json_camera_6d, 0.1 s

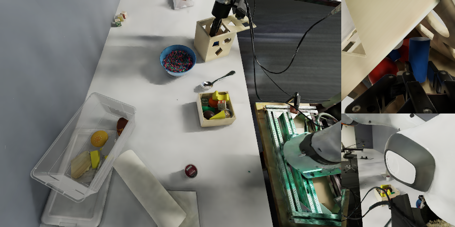R 202 -367 793, -13 62 78, -36 70 -62, 27. Camera 627, -2 -45 -89
{"arm": {"position": [0.202, -0.367, 0.793], "rotation": [0.922, 0.365, -0.131, -0.364, 0.698, -0.616], "gripper": 0.027}}

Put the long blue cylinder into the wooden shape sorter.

{"arm": {"position": [0.202, -0.367, 0.793], "rotation": [0.922, 0.365, -0.131, -0.364, 0.698, -0.616], "gripper": 0.042}}
